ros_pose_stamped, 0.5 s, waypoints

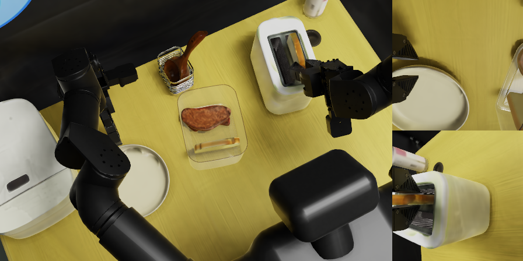R 403 -250 184, 58 -19 -79, 22 97 -7, 19. L 483 252 66, -42 4 -91, -90 8 42, 26. Camera 27 241 1360, 28 -14 -95, -45 -89 0
right_pose: {position: {x: 0.4030, y: -0.2501, z: 0.1838}, orientation: {x: 0.091, y: 0.942, z: -0.069, w: 0.316}}
right_gripper: {position: 0.0194}
left_pose: {position: {x: 0.4827, y: 0.2518, z: 0.0663}, orientation: {x: 0.660, y: -0.719, z: -0.161, w: 0.145}}
left_gripper: {position: 0.0261}

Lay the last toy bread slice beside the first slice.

right_pose: {position: {x: 0.4046, y: -0.2495, z: 0.1847}, orientation: {x: 0.091, y: 0.941, z: -0.069, w: 0.317}}
right_gripper: {position: 0.0000}
left_pose: {position: {x: 0.4826, y: 0.2518, z: 0.0662}, orientation: {x: 0.660, y: -0.719, z: -0.161, w: 0.144}}
left_gripper: {position: 0.0262}
